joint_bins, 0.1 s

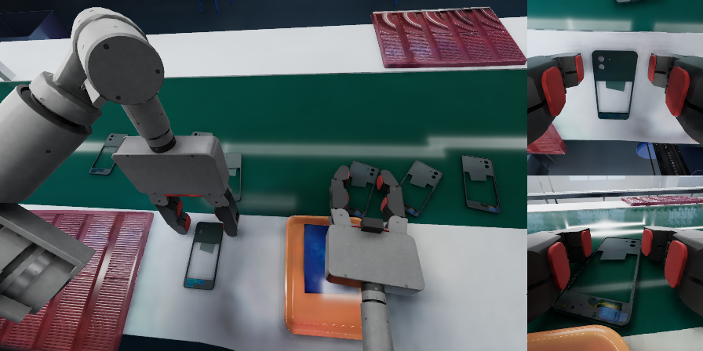R joints -70 112 11 -51 -65 79 102, 588 -66 20, 98 -9 -20, -9 -100 -2, 78. L joints -145 -80 140 -77 -55 115 -52, 426 328 24, -17 -1 -98, -3 -100 1, 106. Camera 250 113 615, 48 13 -87, 9 -99 -10

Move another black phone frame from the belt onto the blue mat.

128 128 128 126 129 128 128 156 128 128 128 128 128 128 128 255
